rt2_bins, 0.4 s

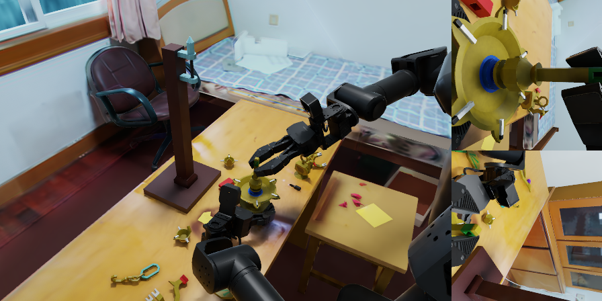R 450 -19 182, 54 73 -42, 80 -60 -2, 31. L 454 -41 33, 8 -94 -35, -100 -9 2, 91. Camera 149 592 760, 43 -66 -61, -84 -55 0

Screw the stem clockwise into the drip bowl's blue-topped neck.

0 127 128 127 127 128 184 181 128 128 128 128 128 128 136
